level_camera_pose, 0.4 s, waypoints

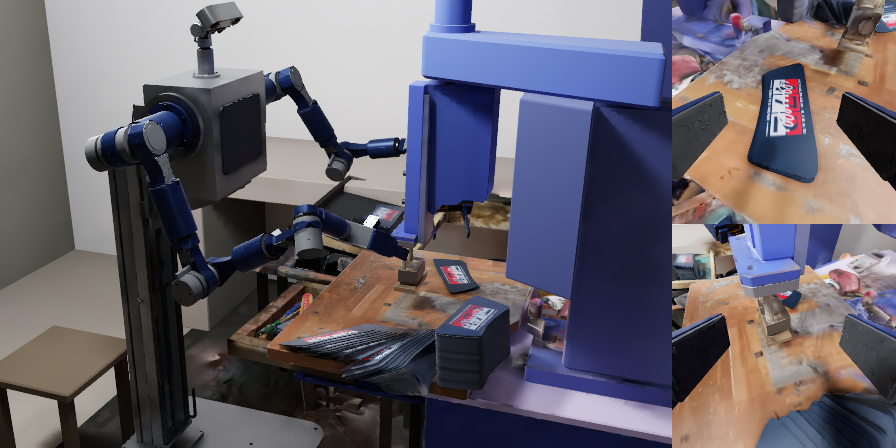R 117 659 1638, 58 51 64, 74 -1 -67, 85. L 314 749 1985, 8 53 -85, -100 2 -8, 85. Camera 846, 0 34 94, 100 0 0
R529665660558551564574499433085 L578687746508553415400502492085

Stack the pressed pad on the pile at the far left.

done
